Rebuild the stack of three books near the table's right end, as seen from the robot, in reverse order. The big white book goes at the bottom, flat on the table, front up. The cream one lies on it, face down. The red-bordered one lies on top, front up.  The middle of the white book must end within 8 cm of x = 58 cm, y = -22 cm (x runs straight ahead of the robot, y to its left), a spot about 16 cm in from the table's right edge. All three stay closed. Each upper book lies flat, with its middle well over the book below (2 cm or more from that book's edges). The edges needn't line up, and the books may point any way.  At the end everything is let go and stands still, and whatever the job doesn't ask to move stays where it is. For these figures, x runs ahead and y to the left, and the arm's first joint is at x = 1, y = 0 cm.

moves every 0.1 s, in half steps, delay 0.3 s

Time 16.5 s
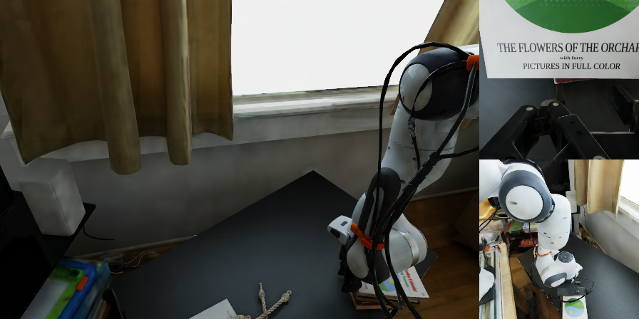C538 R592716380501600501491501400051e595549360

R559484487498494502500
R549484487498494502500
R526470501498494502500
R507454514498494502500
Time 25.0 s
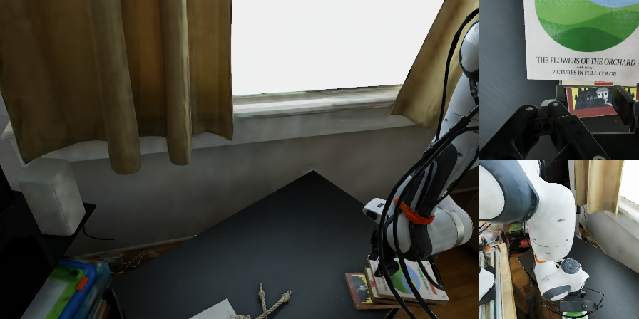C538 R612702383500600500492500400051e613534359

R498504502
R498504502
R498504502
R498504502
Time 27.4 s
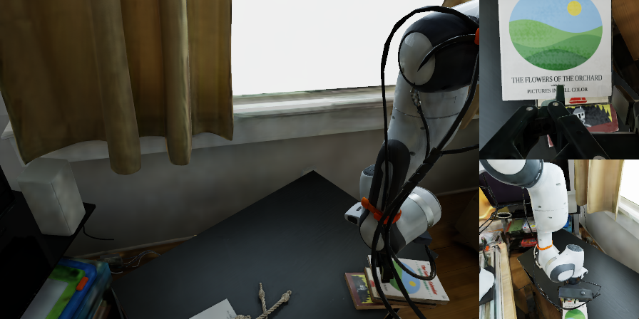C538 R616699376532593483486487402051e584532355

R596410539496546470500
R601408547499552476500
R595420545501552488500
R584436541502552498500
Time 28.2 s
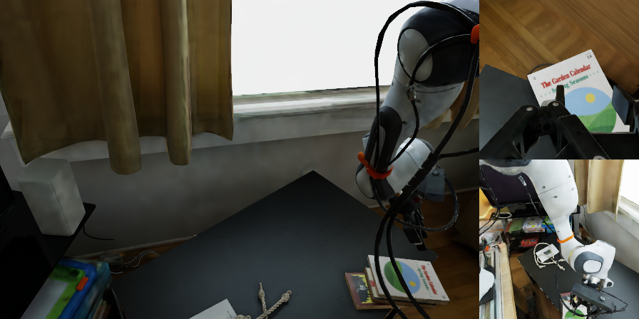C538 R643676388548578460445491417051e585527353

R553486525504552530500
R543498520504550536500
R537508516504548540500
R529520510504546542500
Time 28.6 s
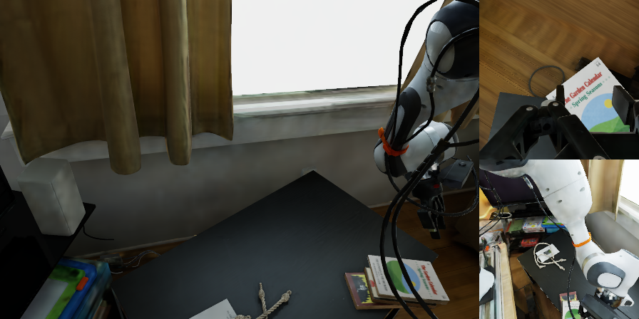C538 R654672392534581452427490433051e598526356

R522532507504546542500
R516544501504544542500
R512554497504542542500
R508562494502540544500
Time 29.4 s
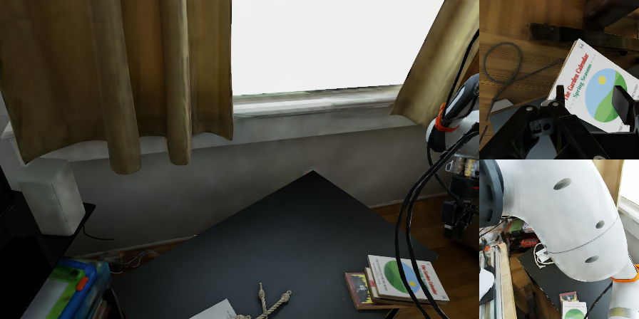C538 R662678390480584449412462471051e629535356

R493584478503538548500
R491584476503536546500
R491580478504532542500
R493570484504526536500
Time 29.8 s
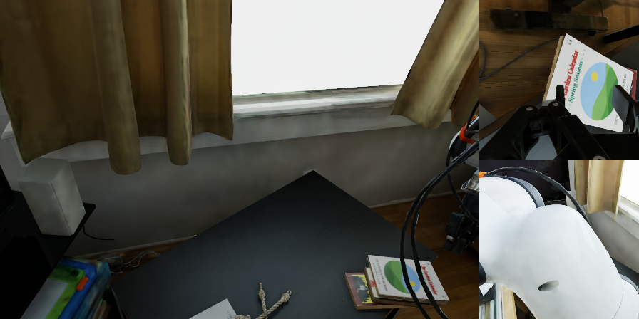C538 R662688384454576454419443488051e643547353

R494558492506522530500
R494548498505518524500
R492538502505514520500
R494532504505512518500
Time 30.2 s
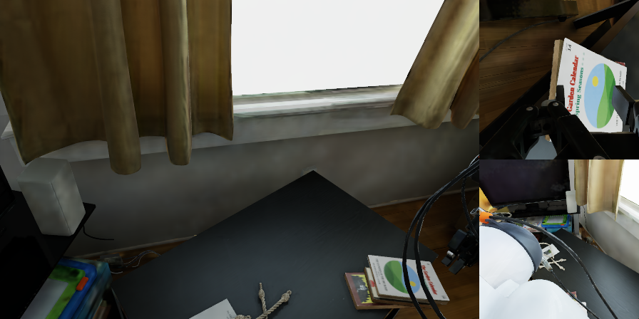C538 R661698378435565461429430500051e652561348

R496526504505512516500
R498524504505512514500
R498524502505512512500
R498524500505512512500
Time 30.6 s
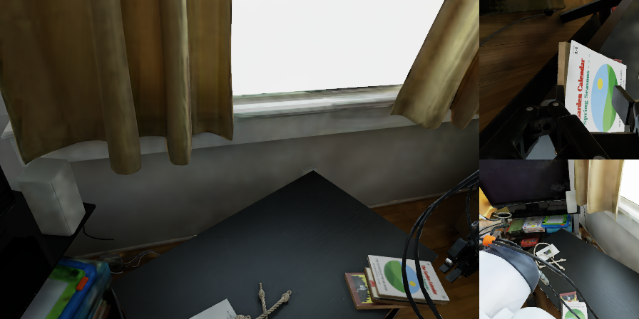C538 R660702377429560463434425503051e656570344

R498520502505512512500
R498516504505510510500
R500510508504508506500
R501506510504508504500
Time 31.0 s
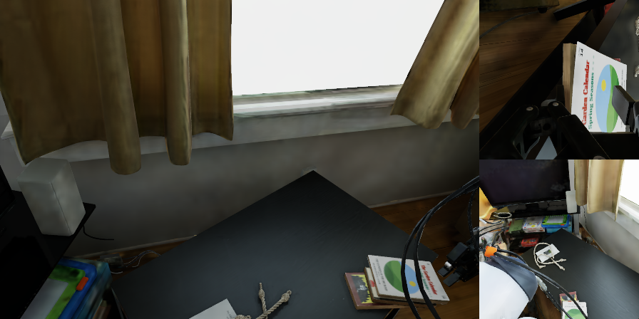C538 R660705376426557465438422505051e657575342

R501504510504506504500
R500502508504506504500
R500502506504506504500
R500504502502504502500
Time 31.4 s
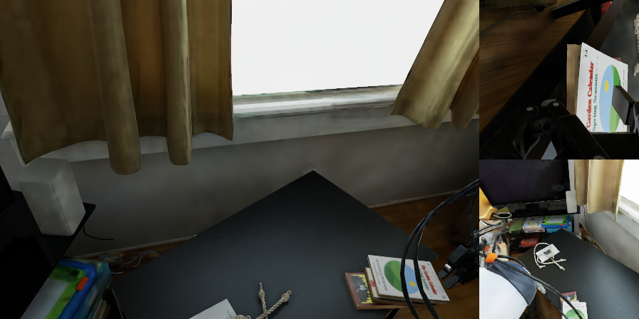C538 R660705376425556466439421505051e657578340

hold
hold
hold
hold
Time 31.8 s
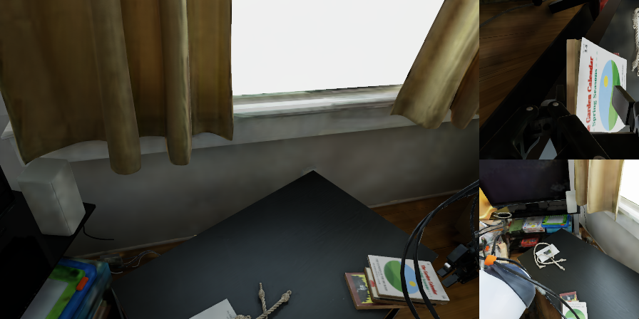C538 R660706377423556469440420506051e658579340

hold
hold
hold
R494508494498496500500
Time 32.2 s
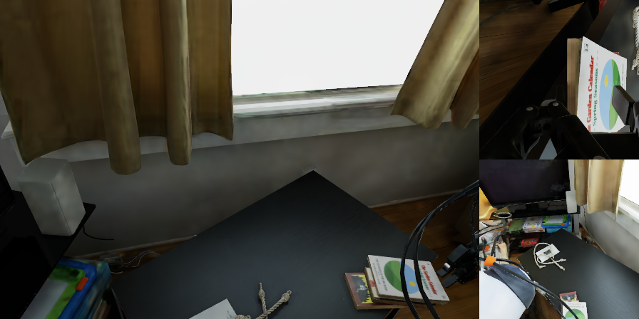C538 R659706377423556469440420506051e658580339

R488518493496492500500
R473528485496492500500
R463538480496494498500
R461540476496496498500
R463538478
R473530483
R481522489
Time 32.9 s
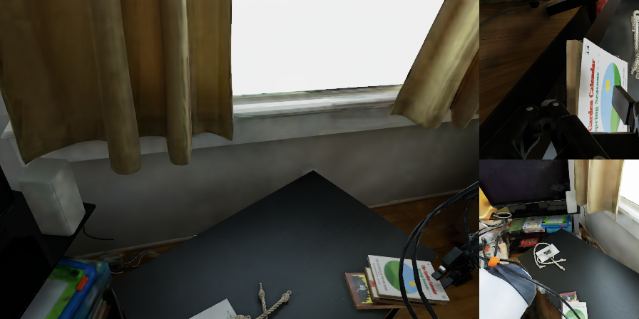C538 R655709375422554467441419506051e656582339

R486496495502500502500
R484474497502500508500
R484450499503500514500
R482428497503500518500
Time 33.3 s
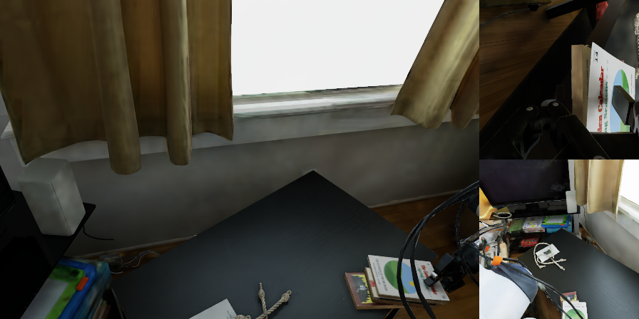C538 R651712373422553465442419506051e655583340

R482410497503502520500
R478398497503502522500
R474402497501504524500
R474412495501502524500
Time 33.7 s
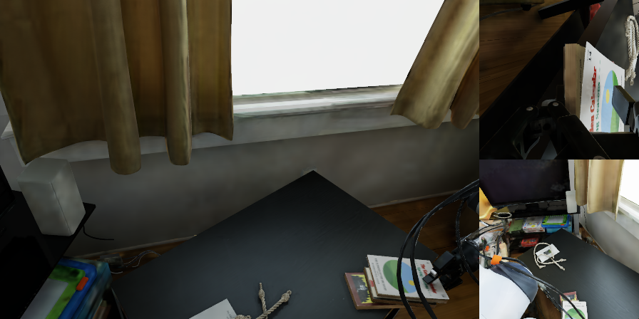C538 R649709373420549465446416505051e655582340

R478438493501502518460
R483462491501502510460
R487476491500502506460
R490480493500502504461
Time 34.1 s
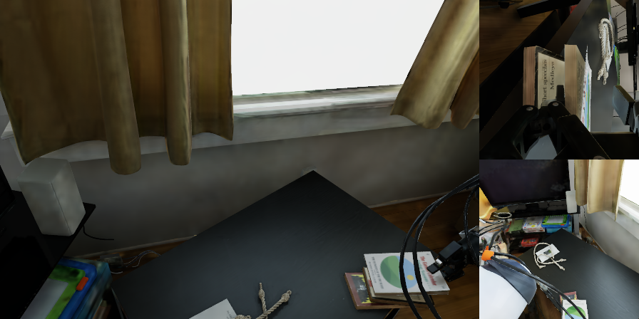C538 R647697374416541466455411504050e657576341

R492482494500502504470
R494480494500502502479
R496484494500502502487
R500494494500502500488e512480497
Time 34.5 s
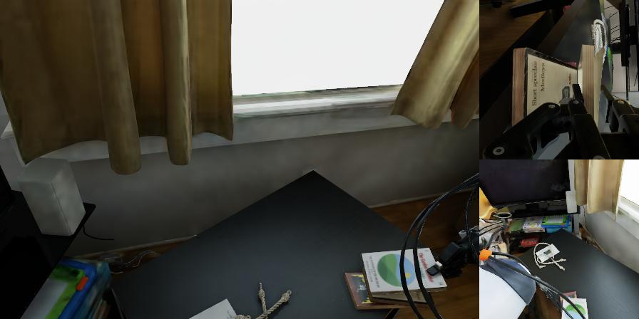C538 R645696374414539466457410504013e658575341

R498500494500502498488
R498504494
R500504494
R502504494
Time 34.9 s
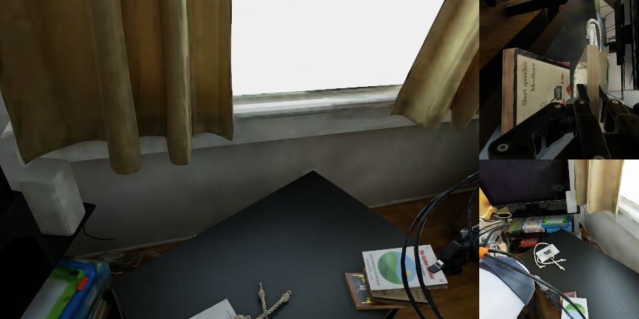C538 R645693374413538468459409504012e659572341

R502502498
R501488510
R497472520
R497472518
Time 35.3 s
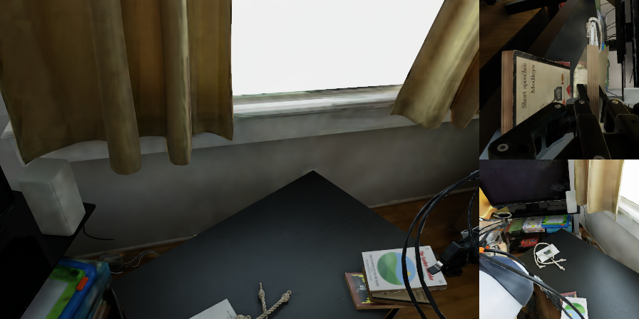C538 R645693373414538467458409504012e660571341

R499478512
R498488504
hold
R496502496
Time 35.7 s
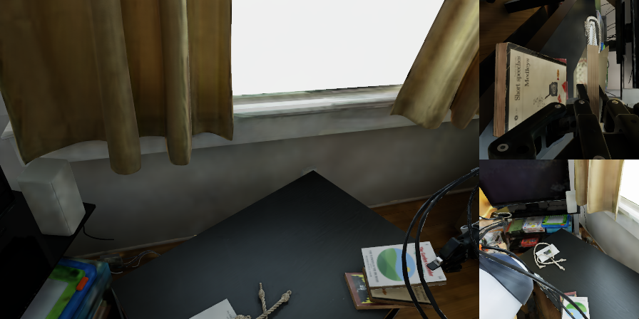C538 R644691376414539468458409502012e660569341

R498504498
hold
hold
hold
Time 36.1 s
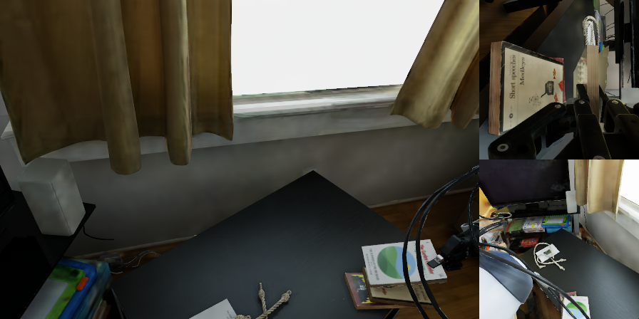C538 R644689376414539468458409503012e660568341

hold
R504502500
R504502500
R504502500
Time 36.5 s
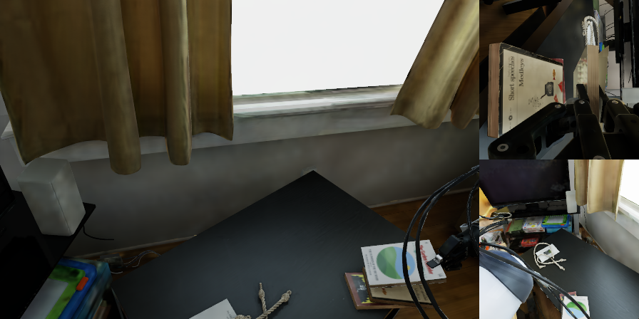C538 R644689376414538467458409504012e659568342

R504502500
R504502502
hold
hold
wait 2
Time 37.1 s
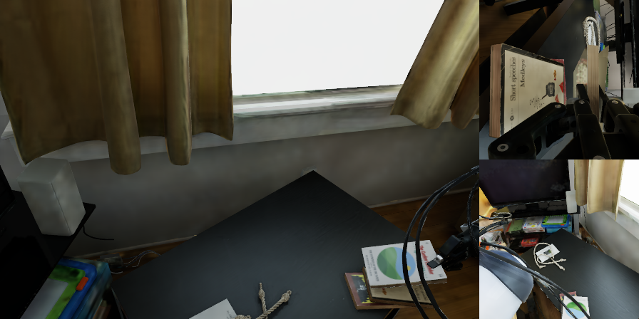C538 R644690376414539467457410504012e659568342

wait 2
R492502504e498504500
R477500521502506502490e494500506
R454498547504516504490e487490513
R428496578506526504490e477480521
R407496601508536502490e468466530
R394494610506544500490e458452538
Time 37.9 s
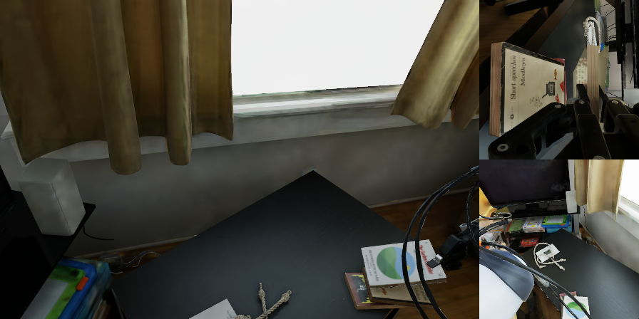C538 R643690377414539467458410504012e659568342

R388488612502550498490e452436543
R394482608496556494490e448422543
R405480599492560492490e446412541
R421480585487562491490e444408539
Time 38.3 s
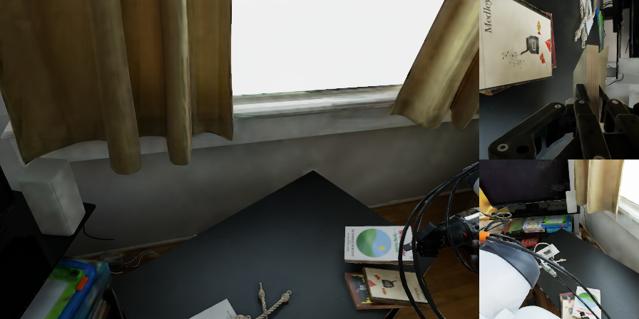C538 R628691395408538488461408507012e653566347

R436482566483560489490e444406535
R450486545479558487490e446408529
R463488526477554487490e449412523
R474490509477548487490e455420519
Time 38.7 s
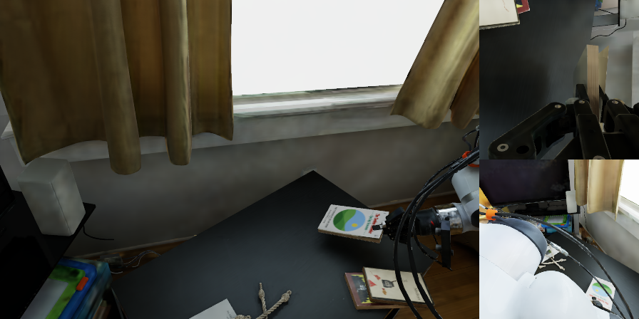C538 R615691411409539511463409519012e646561352

R486490497479538489490e465428512
R493488488483528491490e476440507
R499484484488518495490e486452503
R503484486492512496490
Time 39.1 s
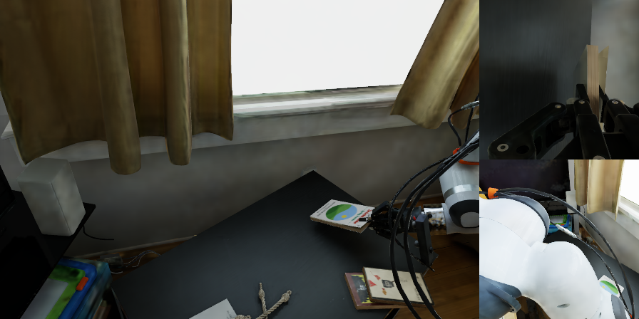C538 R609692418416545530465413534012e638554356

R505484486494510496490
R505486488494508496490
R503488490494506496490
R499488490496504498490
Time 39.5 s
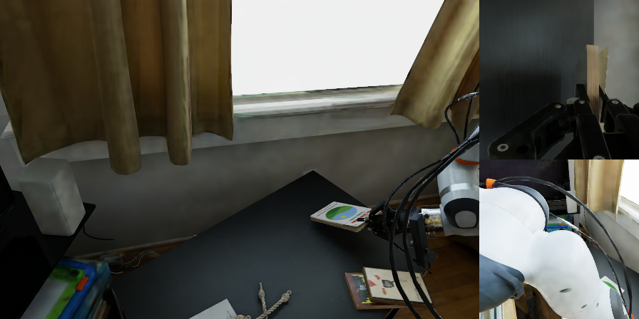C538 R608692418419548534466415540012e636550356

R498490492
R496496494
R496500496
R498504498
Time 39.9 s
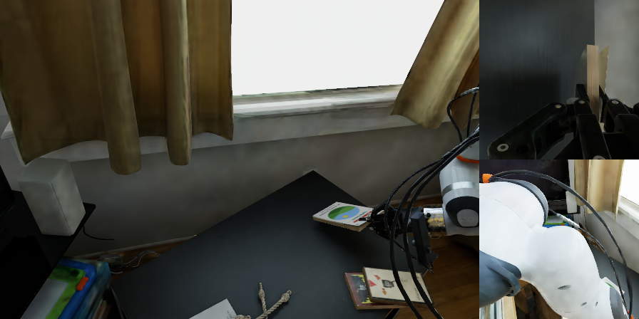C538 R609691417420549535466416542012e636548356

R500504502
R500504504
R500504504
R500504504
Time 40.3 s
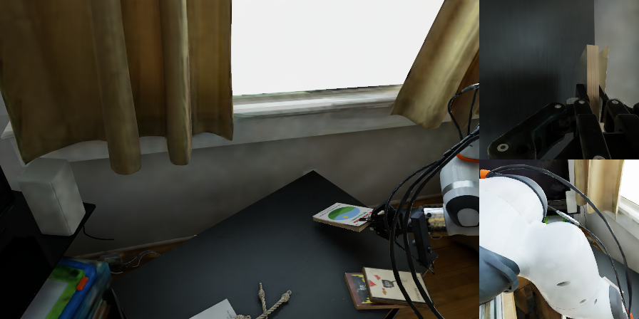C538 R608690416421550535466416543012e635547356

R500504504
R500504504
R500504504
R500504504
R500504504
R500504504
R500504502
R500504502
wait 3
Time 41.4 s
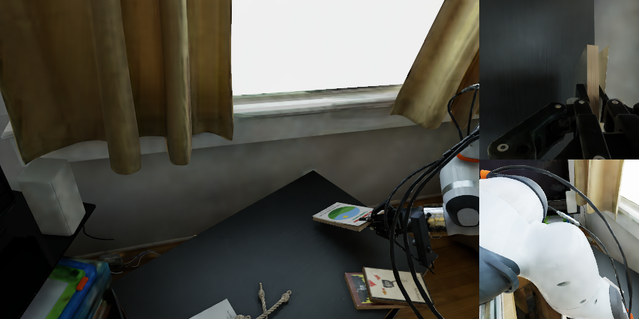C538 R608690416421550535466416543012e635547356

hold
hold
hold
R500512498
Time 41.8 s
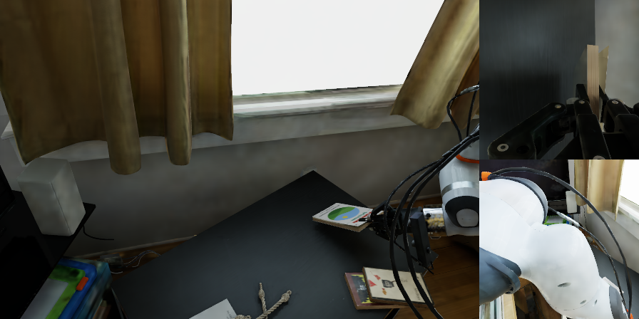C538 R608691417421550535466416543012e635548356

R500526498
R500534498
R502536500
R500544500496500496538
R500548500492500494538
R506568496483500485538
R509586489475500477529
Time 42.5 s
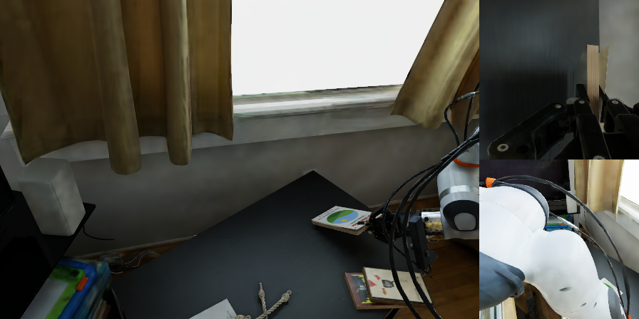C538 R608695416421550535466416543012e635552357

R505572488479498481520
R503568488479496483511
R507564488479496483500
R517550481483496485500
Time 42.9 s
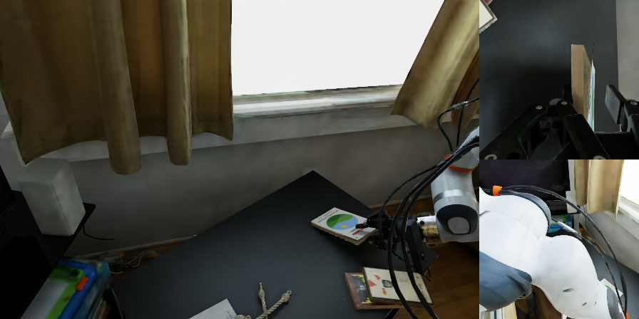C538 R609704415425557532463422551047e633556357

R523536473487494489500
R532518458492494492500
R541508448494494494500
R537482446496494496512
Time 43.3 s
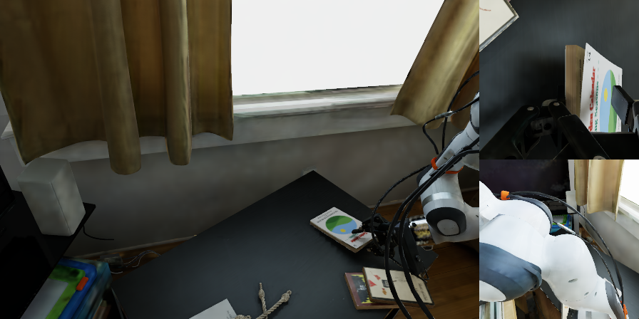C538 R609711414428563528459428556050e630560358

R525458445498494498512
R505422446498492498510
R491392444500492500500
R487404451500492500500
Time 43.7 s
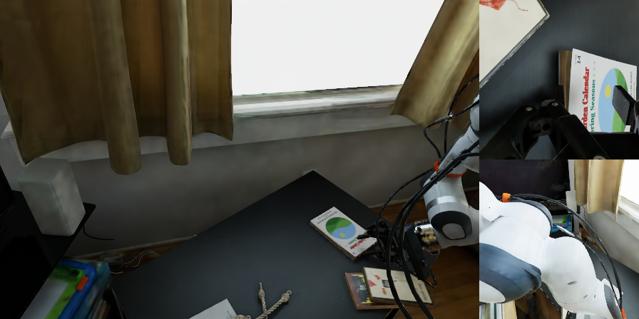C538 R614712410430566527458430558061e631558358

R488424457500492500500
R490452462500492500500
R490472464500492500500
R492482468500492500500
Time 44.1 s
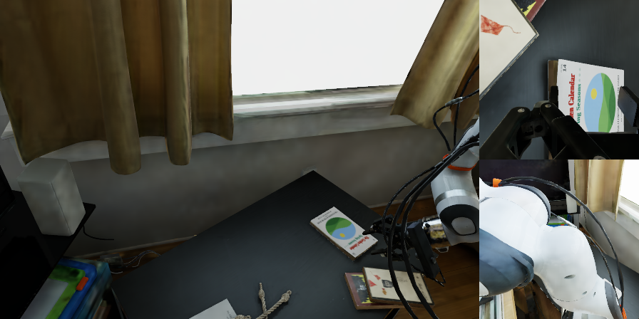C538 R614702407429565527458431558062e631550358

R492484472500492498500
R495484480500492498500
R499486488
R502490496
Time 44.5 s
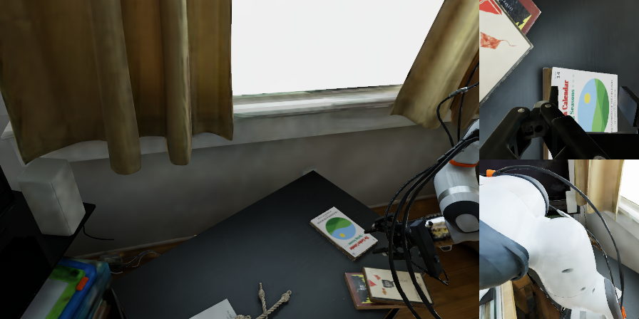C538 R613701405429565526458431558062e631546358

R502496498
hold
R502504500
R502506500
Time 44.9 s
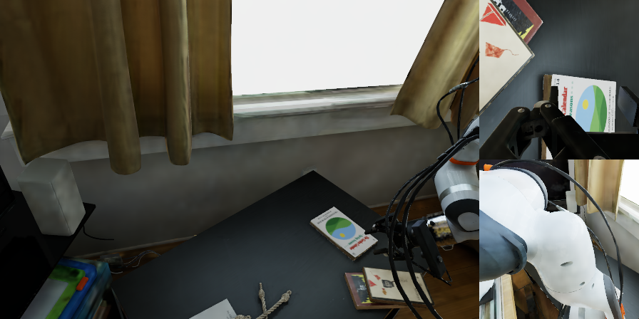C538 R613698403429566524455431557062e630544358

R502506502
R500504502
R500504502
R500504502
R500506502
R500506502
R500504502
R500504502
R500504504
R500504504
R500502504
R500502504
R500502504
hold
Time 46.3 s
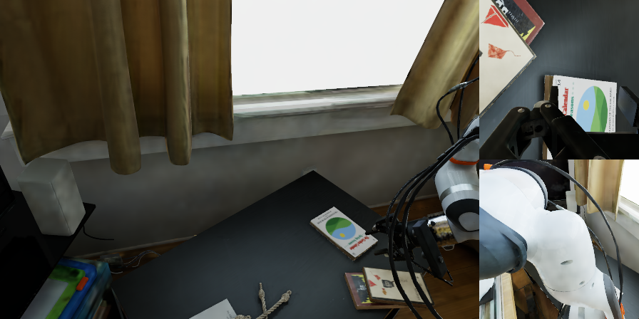C538 R613699403429566524455431557062e630544358

hold
hold
hold
hold
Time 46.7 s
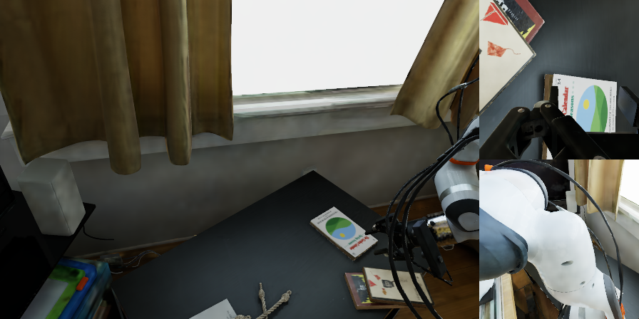C538 R613699403429566524455431557062e630545358

R502498502502500502500e506502498
R508498502504492504500e516508497
R518498501508482506500e528518492
R534498498515470509500e543530490
R550500491519462511500e557542483
R565502478521454513500e569552478
R580508462521446513500e575562472
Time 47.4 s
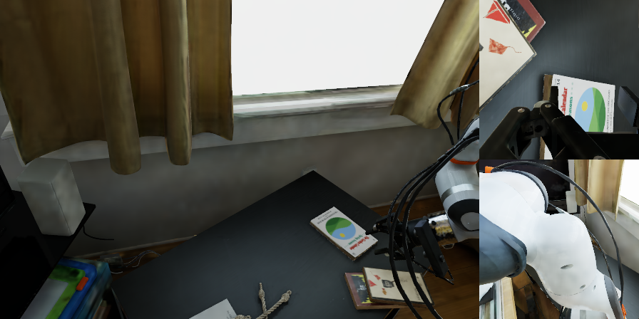C538 R614698403427564521453429553062e632546357

R593510445519442513500e576568468
R602514428517442513500e574572464
R610516416513442511500e568574460
R611518406511444509500e562572459
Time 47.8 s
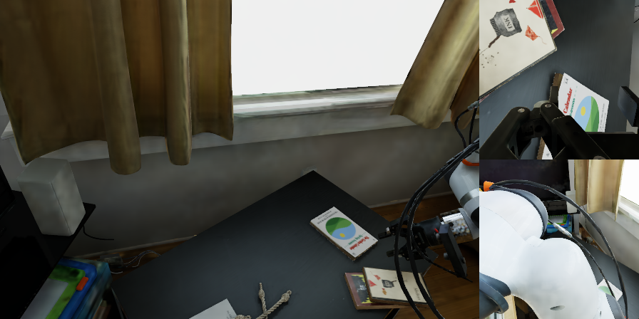C538 R625697397419558504446422533062e642552354

R607518406506450508500e552568461
R597514415502456506500e542560464
R578512430502464506500e530552470
R554508455502474504500e517540481
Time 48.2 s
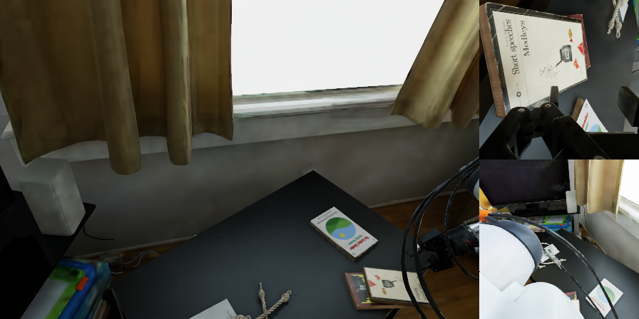C538 R642698381417554483444418514062e653560348

R529506480502484504500e505528490
R510504497504490502500
R502502504504492502500
R500502504504494502500
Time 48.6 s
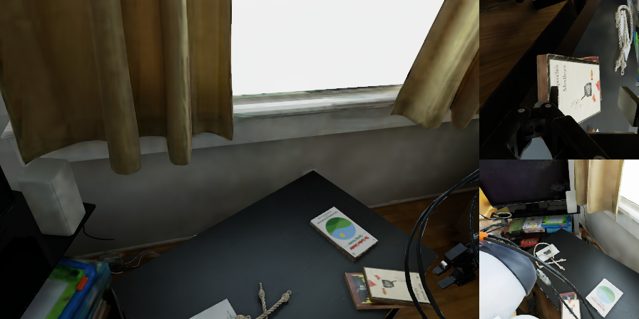C538 R652699371419552472444417508062e658565344

R500500504502494502500
R498500504502494500500
hold
hold
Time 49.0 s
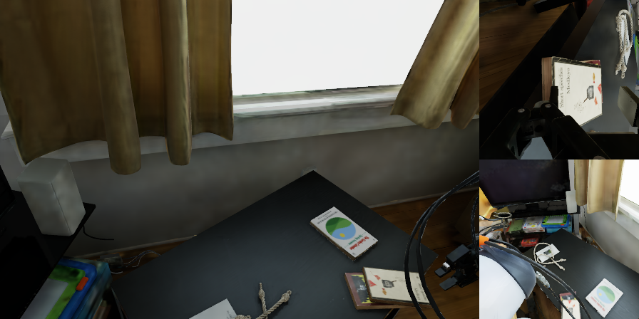C538 R652700372419552471444417507062e658567343

hold
R502500498
R504500496
R504500498
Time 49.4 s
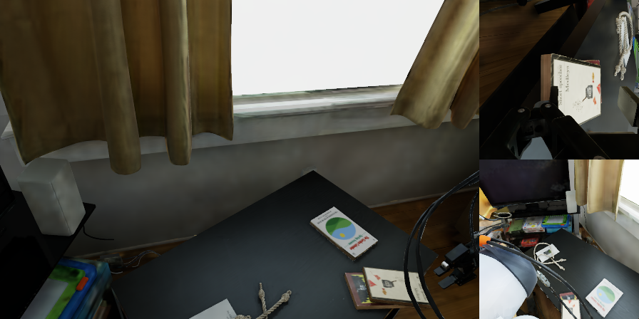C538 R652700372420552470444417505062e657567344

hold
hold
hold
hold
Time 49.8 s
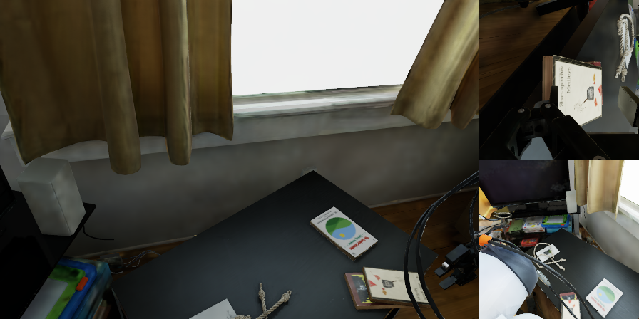C538 R652700372421552469444417505062e657567344

R496518500
R494538500
R494556500
R492568502
R496552504
R500532508
R478528503
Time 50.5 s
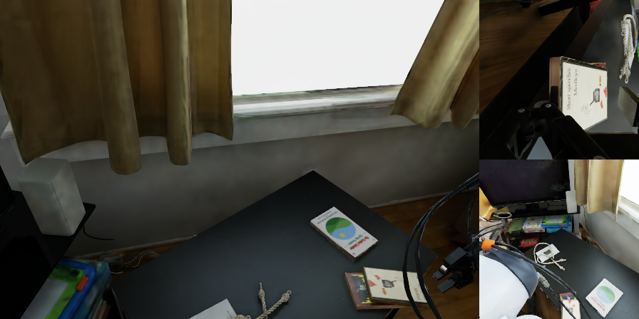C538 R652705371421552469444417504062e656572343

R458532496
R456528494
R454532495
R454532495502506498500
